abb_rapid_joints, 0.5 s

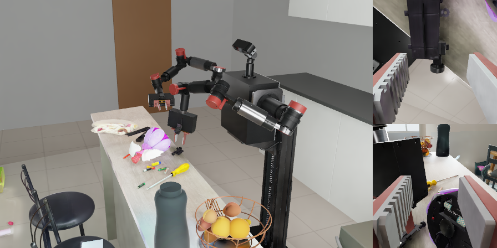R joints 9 26 -21 -102 9 -42 75, 384 -219 208, 20 98 -9, 98 -20 0, 30. L joints -30 119 29 -53 44 -70 68, 337 -90 63, 9 -10 -99, 68 -72 14, 40. Camera 946 1676 837, -32 -88 -34, -94 34 0
T_ROB_R: MoveAbsJ [8.6,26.0,-21.2,-101.9,9.0,-41.8,74.8], vmax, fine, tool0;
T_ROB_R: g_MoveTo 30.4;
T_ROB_L: MoveAbsJ [-30.4,118.5,28.6,-52.8,44.2,-69.5,67.6], vmax, fine, tool0;
T_ROB_L: g_MoveTo 40.4;

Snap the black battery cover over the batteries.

T_ROB_R: g_MoveTo 30.7;
T_ROB_L: MoveAbsJ [-27.1,123.2,31.0,-50.2,44.5,-67.0,66.5], vmax, fine, tool0;
T_ROB_L: g_MoveTo 29.1;
